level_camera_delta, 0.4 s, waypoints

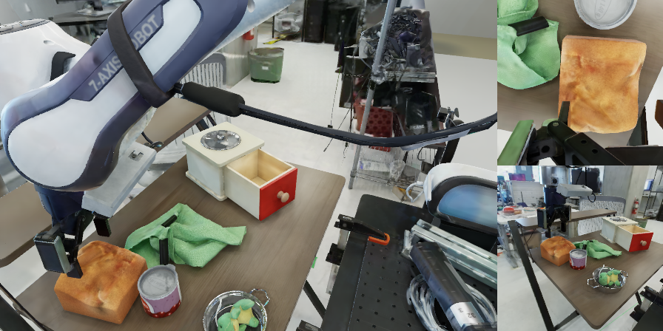R -252 422 371, -2 100 0, -16 -1 -99, 83. Camera 528, 0 56 83, 100 0 0

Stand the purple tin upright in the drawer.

R564494492501457497501
